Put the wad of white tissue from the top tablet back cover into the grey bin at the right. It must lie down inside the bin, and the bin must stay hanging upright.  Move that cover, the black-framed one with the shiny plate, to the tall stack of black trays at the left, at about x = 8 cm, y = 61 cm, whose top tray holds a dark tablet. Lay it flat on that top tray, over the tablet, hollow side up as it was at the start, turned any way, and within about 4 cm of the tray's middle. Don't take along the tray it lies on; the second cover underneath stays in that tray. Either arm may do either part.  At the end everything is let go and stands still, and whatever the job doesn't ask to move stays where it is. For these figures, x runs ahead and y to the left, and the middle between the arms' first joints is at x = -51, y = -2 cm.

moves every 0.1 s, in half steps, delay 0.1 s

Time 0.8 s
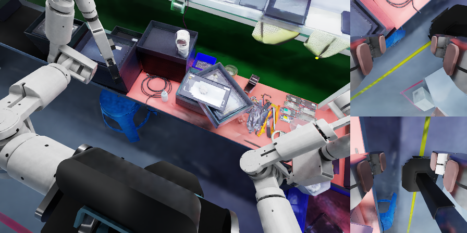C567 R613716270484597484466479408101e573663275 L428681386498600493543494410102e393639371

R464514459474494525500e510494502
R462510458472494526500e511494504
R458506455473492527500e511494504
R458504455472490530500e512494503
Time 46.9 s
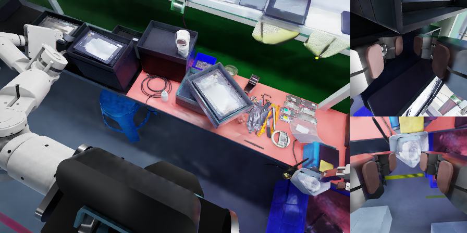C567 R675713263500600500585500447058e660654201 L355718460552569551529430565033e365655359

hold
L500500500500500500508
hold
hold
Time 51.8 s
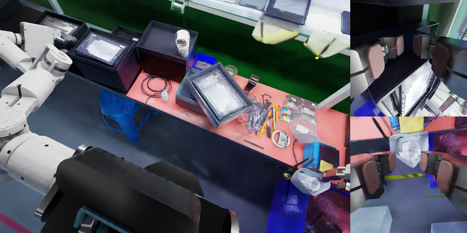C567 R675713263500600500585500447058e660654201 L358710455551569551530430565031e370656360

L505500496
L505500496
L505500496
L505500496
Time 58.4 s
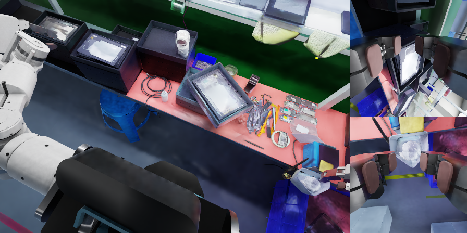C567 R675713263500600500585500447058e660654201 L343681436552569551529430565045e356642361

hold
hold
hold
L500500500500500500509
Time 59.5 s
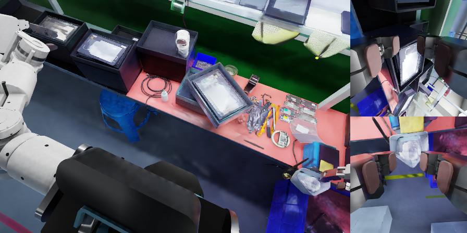C567 R675713263500600500585500447058e660654201 L343681436552569551529430565048e356642361

done
